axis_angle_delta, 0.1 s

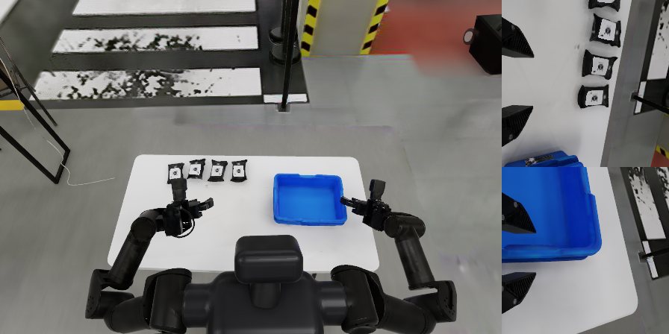R 479 -405 133, 65 16 -74, -5 -96 -26, 45. L 419 212 256, 63 -22 -74, -5 -97 25, 55. Camera -121 27 1334, 55 0 -84, -1 -100 0

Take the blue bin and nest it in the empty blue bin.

right position: -2.3 -0.7 2.6; rotation: -0.92 -0.40 0.01 0.4; gripper: 4.6
left gripper: 5.6
